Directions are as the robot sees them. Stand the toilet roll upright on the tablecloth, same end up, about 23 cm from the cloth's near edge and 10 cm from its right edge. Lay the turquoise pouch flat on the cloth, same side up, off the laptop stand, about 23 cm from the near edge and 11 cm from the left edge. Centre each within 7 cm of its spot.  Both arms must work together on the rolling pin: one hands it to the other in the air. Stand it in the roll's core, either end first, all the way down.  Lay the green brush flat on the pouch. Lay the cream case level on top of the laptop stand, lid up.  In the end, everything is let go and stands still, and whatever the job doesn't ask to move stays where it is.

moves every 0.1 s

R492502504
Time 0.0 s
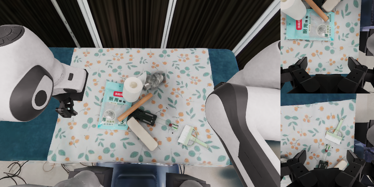C567 R569635288500600498491498400085e557548172 L442635298502600497494497400085e432548181

R485505508500500501500
R464511520499500502494
R445518531499500504494
R429525540497500505488
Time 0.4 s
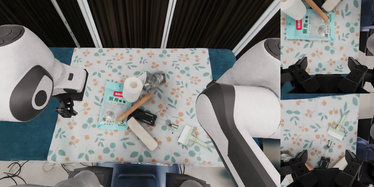C567 R563636291500600500492500400079e557547173 L442635298502600497494497400085e432548181

R422530545496500505494
R420532548495500506489
R420532550495500506495
R421532550495500507490
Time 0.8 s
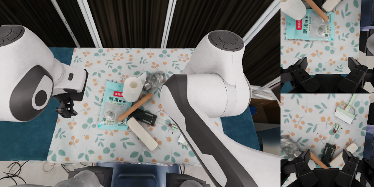C567 R538644304495600499494498400068e557542192 L442635298502600497494497400085e432548181

R421531550495501507495
R420531549495501507490
R419530549495501507495
R418531548496501507490
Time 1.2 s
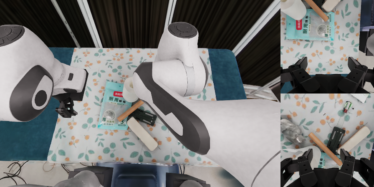C567 R516651316490599496495496400058e554541214 L442635298502600497494497400085e432548181

R419531548496501507495
R431534539496501506493
R444536531496502505500
R464533520497502503500
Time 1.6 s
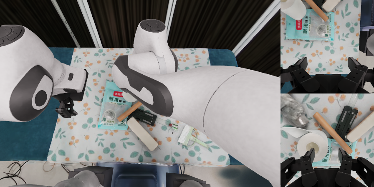C567 R497659326486599493496493400051e551544232 L442635298502600497494497400085e432548181

R479528511498502502500
R489517506
R493508503
R494503502
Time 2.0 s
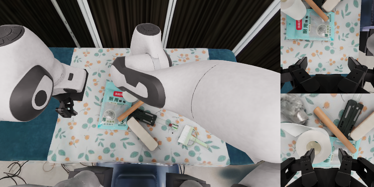C567 R494665328485599492496491400051e549547238 L442635298502600497494497400085e432548181

R494502502
R495502501
R495503501
R496503501
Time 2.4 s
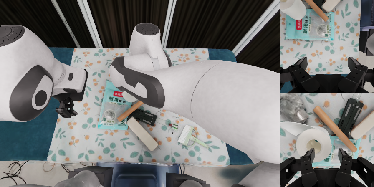C567 R493664328484598493495492400051e549547238 L442635298502600497494497400085e432548181

R498503501
R499503501
R500502501
hold
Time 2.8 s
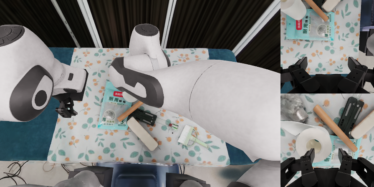C567 R493665328484598492494491401051e549547238 L442635298502600497494497400085e432548181

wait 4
R500503500
R500506499
R499515499
R498524498
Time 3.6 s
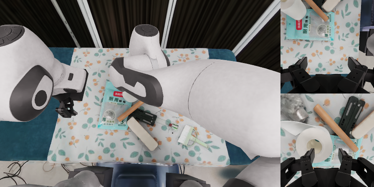C567 R492667329484598492494491401051e549548240 L442635298502600497494497400085e432548181

R497531497
R496535495
R497533494
R498529495
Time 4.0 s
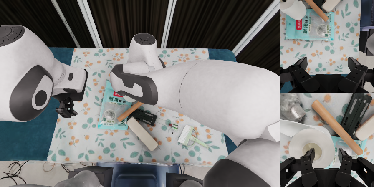C567 R490676328483598492494491401051e547550245 L442635298502600497494497400085e432548181

R500521496
R502514496
R503507497
R504503497
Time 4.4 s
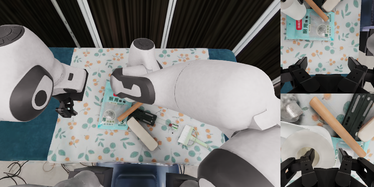C567 R490680328483598491494490401051e547552247 L442635298502600497494497400085e432548181

R504501497
R504501497
R504501497
R504501497
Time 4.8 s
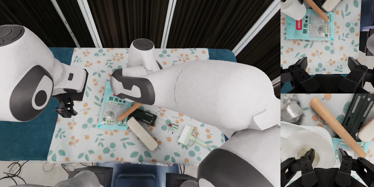C567 R490681328484598492494491401051e547552247 L442635298502600497494497400085e432548181

R503500497501500499460
R503499498500500499460
R502498498500500499460
R502497499500500500464
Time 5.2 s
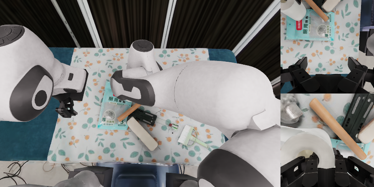C567 R490681327484598492494491401024e547552247 L442635298502600497494497400085e432548181

R502497499500500500476
R502497499500500500478
R502491499500500500478
R502485499500500500478
R502465499
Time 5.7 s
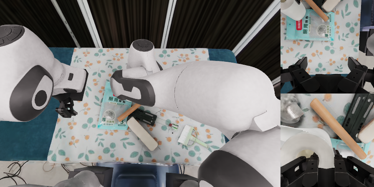C567 R490680328484598493494492400022e547551246 L442635298502600497494497400085e432548181

R502447498
R501444498
R500447499
R499465499
